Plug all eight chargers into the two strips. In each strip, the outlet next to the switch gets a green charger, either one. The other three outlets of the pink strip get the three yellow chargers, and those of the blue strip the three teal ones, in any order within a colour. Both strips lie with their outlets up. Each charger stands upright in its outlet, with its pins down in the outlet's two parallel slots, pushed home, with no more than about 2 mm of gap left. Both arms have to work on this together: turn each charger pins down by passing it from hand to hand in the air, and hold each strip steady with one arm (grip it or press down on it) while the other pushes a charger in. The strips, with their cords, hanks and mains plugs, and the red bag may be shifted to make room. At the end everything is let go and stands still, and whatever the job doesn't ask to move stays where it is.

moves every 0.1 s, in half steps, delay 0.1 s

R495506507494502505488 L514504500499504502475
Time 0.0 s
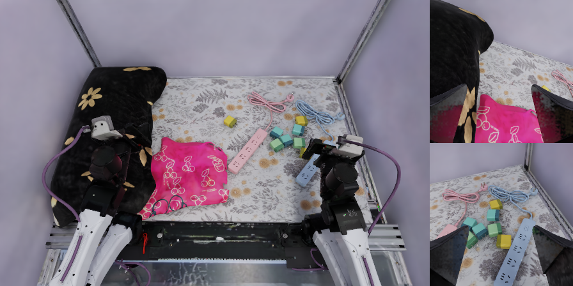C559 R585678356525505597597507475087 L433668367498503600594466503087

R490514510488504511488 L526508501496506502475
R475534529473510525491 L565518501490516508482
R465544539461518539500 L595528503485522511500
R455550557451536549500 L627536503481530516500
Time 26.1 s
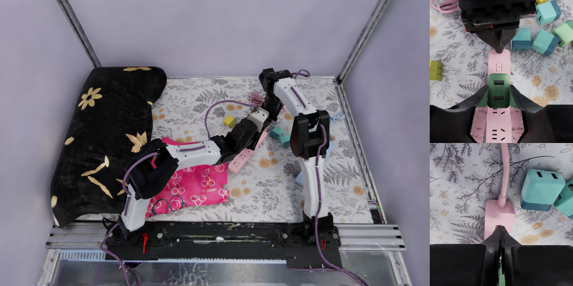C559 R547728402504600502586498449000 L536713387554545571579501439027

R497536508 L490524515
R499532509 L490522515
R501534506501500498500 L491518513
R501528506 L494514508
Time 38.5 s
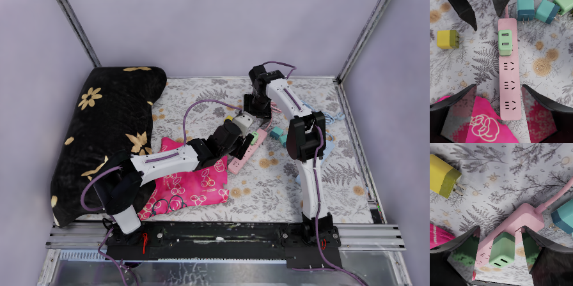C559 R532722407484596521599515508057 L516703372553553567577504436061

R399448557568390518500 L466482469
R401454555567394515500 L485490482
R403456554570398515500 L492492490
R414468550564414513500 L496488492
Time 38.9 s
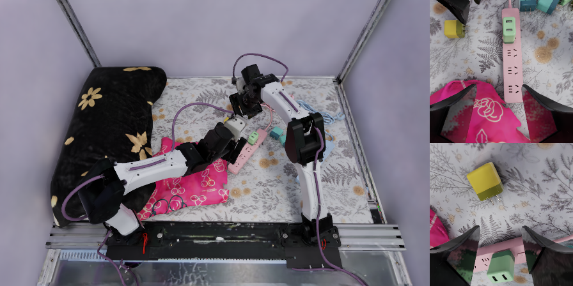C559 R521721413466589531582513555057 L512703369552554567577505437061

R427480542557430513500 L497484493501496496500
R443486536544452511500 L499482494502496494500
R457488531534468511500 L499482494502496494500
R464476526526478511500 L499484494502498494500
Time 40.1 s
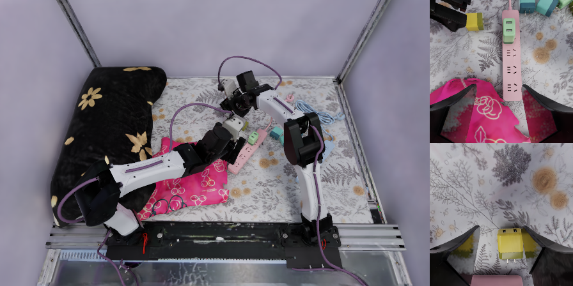C559 R513723417451579537561501579057 L512700368552552568578503438061

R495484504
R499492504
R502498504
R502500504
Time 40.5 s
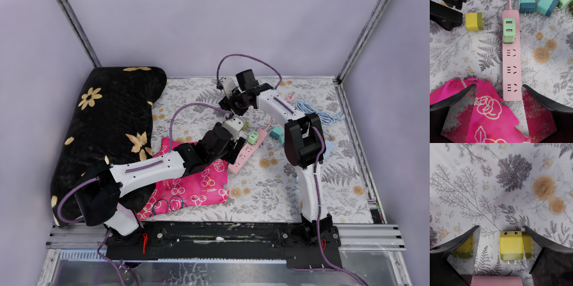C559 R512722417449578538561501580057 L512700368552552568578503438061

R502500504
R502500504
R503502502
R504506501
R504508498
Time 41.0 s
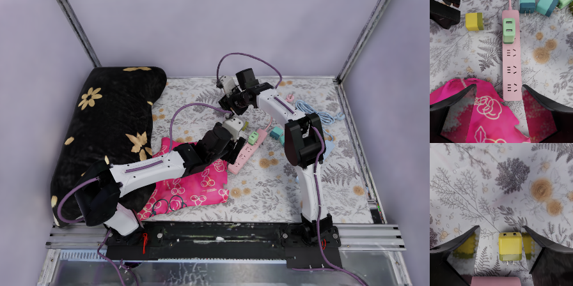C559 R511721418449577538561500580057 L512700368552552568578503438061

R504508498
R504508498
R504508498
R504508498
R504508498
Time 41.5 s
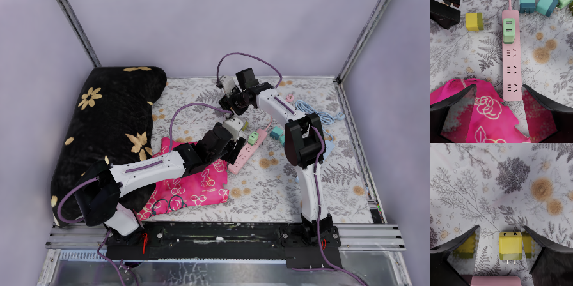C559 R512721418449577538561501580057 L512700368552552568578503438061

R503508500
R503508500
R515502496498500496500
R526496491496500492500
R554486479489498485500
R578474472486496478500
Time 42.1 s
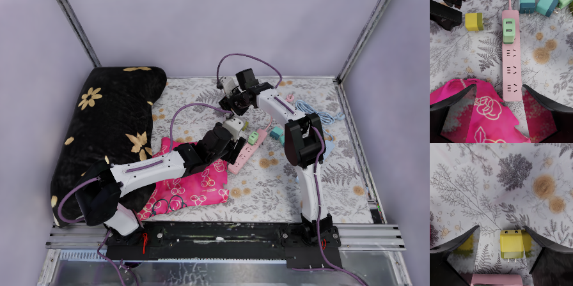C559 R513721416451580535560502580057 L512701368552552568578503438061

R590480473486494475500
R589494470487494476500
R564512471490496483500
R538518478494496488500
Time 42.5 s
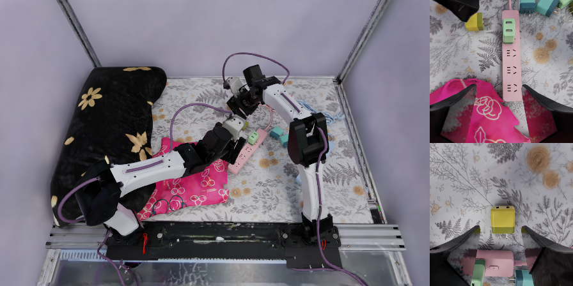C559 R524721414458586529559502581057 L512701368552552568578503438061

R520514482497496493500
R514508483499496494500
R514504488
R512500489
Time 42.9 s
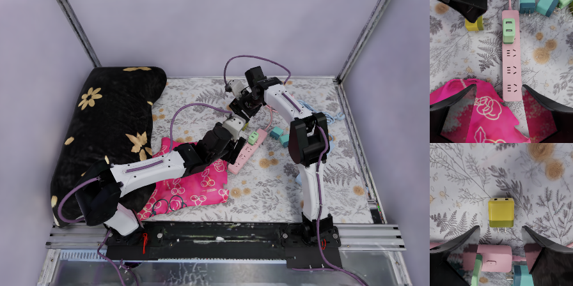C559 R525722413459587527558502581057 L512701368552552568578503438061

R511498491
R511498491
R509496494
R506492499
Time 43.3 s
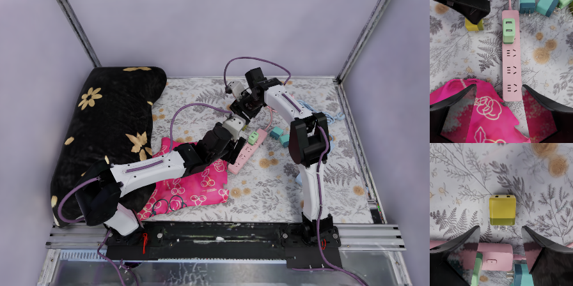C559 R526723411460588526557502582057 L512701368552552568578503438061

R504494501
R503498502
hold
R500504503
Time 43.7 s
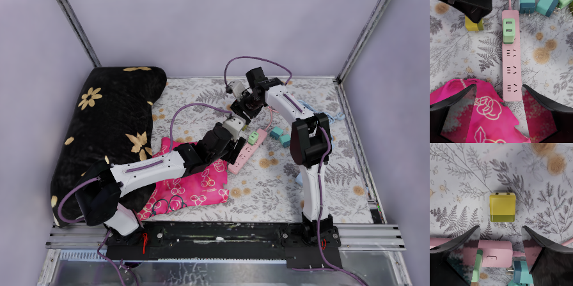C559 R526722411460587527557501582057 L512701368552552568578503438061

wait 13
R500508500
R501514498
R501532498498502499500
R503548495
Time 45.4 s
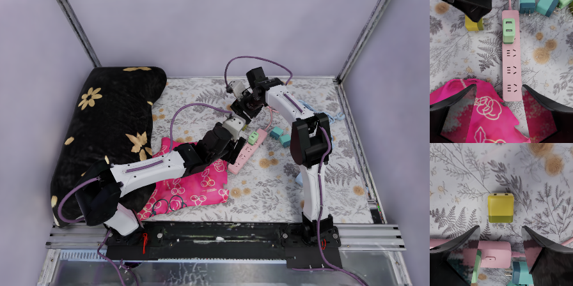C559 R526723411460587528557500582057 L512701368552552568578503438061

R504562498
R503570500
R501566506
R499562509
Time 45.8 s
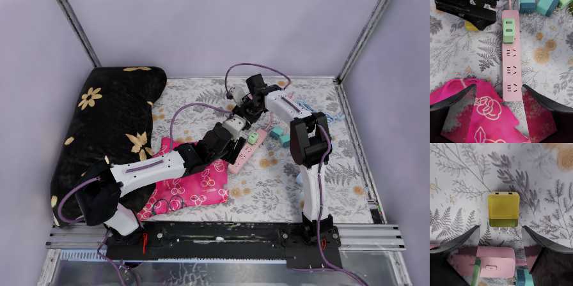C559 R527731410461588527557501582057 L512701368552552568578503438061

R498550510
R500544507
R500536503
R502530501
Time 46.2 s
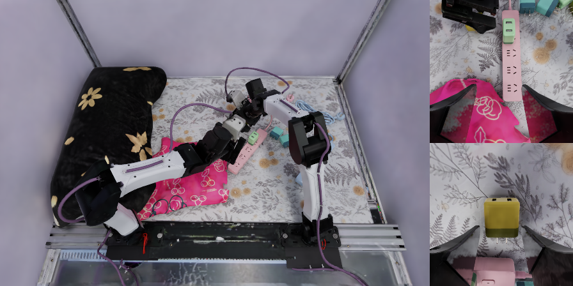C559 R527735411460587529558499582057 L512701368552552568578503438061

R503526500
R502526497
R503526495494502498500
R503526495494502498500
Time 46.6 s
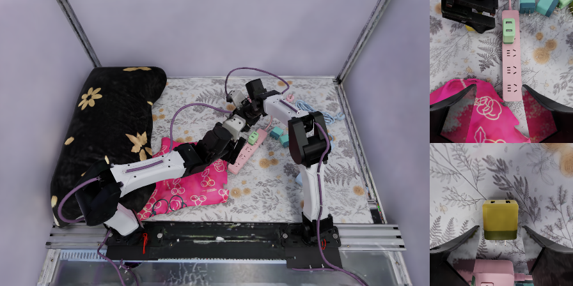C559 R527735412460587529558499582057 L512701368552552568578503438061

R503524495494502498500 L500498500498498496500
R503516495 L499496502495498494500
R502510497 L500488503487496481500
R502510497 L502480504479496468500
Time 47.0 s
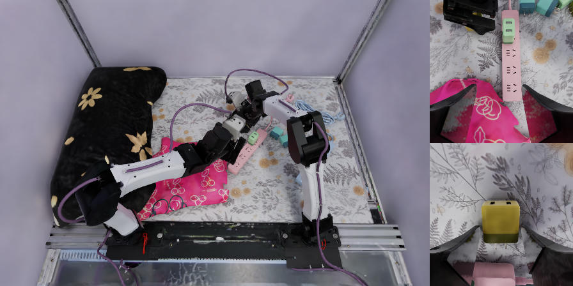C559 R527737411460587529558500582057 L512701368553553566579499438061

R502510497497502500460 L504470508470492452500
R502508497497502500460 L506458509464492440500
R503510492496500499460 L512444504459494433500
R501510491496500499460 L514430500458496427500
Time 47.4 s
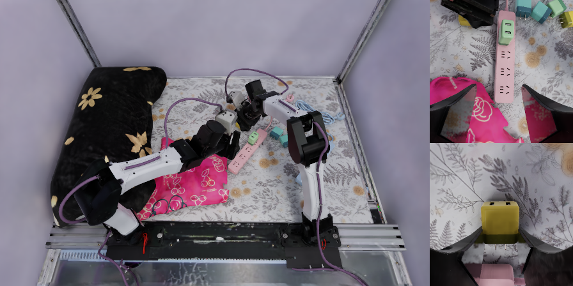C559 R527737412460587529559499581041 L511701371559552562580475445061

R501500491496500499460 L518422498458498424500
R502490494496500499460 L519420497456500423500
R501462491 L521424495457502429500
R501436491497500500490 L519424494459504433500
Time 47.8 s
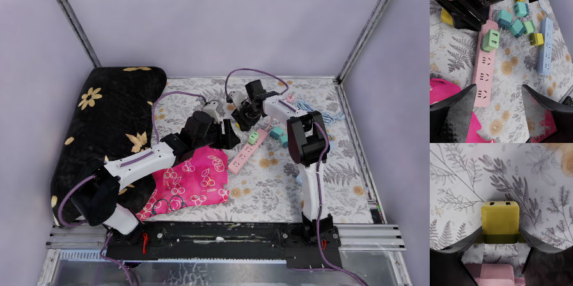C559 R527737412460587529559500581041 L512695373571544555569440459061

R507402476503498510490 L521434490467506445500
R511372466513498519490 L523446492475508456500
R520342436529498535490 L533464491485508470500
R525320412542498549490 L541480497491508481500
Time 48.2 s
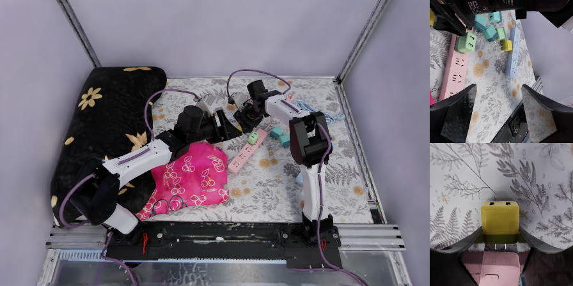C559 R531732404459588526560504580041 L515688373580534549553421468061

R524312402554496562490 L546494500495508489500
R519318406561494570490 L547492503499506494500
R508340415556492566490 L542474500504506491500
R501360422552488561490 L533456501508506489500
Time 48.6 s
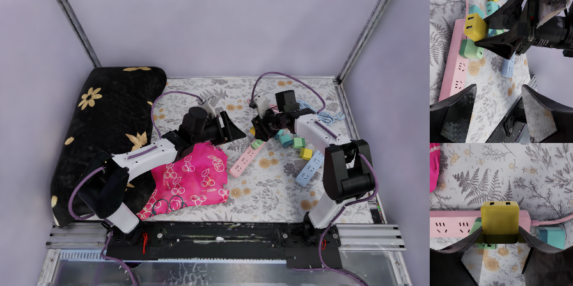C559 R541711384439565546563504578041 L519694373581537546553420472061

R490382452543488547490 L523454506510504490500
R485404470535488537490 L517458507509502491500
R480426491527488524490 L515460506507502493500
R481446496520488517490 L515464503507502493500
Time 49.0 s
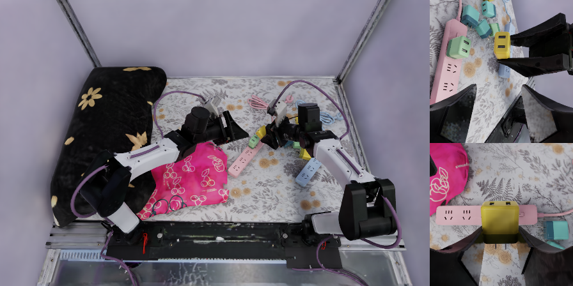C559 R541703378431551551561504579041 L520693373581536546552419471061

R484454499516490511490 L515464503507502493500
R487456501516492509490 L513468502505502493500
R488458499514492508490 L509478501
R488458499514492508490 L504490501
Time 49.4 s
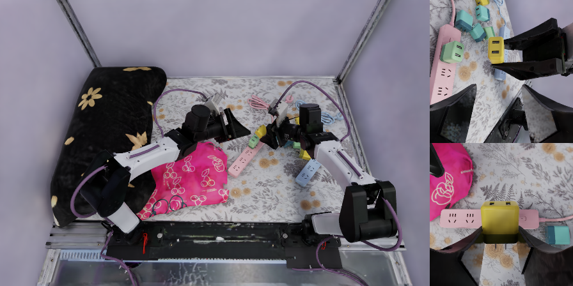C559 R540702378428548551560504580041 L522688374583532546549419469061

R490462500513494506490
R494470501510496502490 L500504497
R496482502506498502490 L500504497
R500492503 L500504497
